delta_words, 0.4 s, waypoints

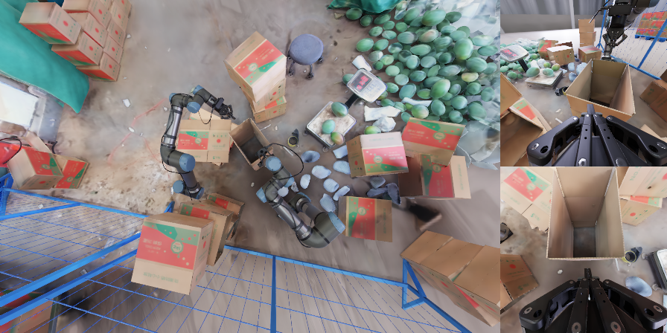R -50 1197 229, -20 94 28, 82 0 57, 0. L -273 1194 548, 71 53 -46, -55 0 -84, 0. Camera 1641, -12 98 15, 99 13 0

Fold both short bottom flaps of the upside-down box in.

R left 1 down 17 away 2 tipaway 0 L right 3 down 17 near 5 tipaway 0
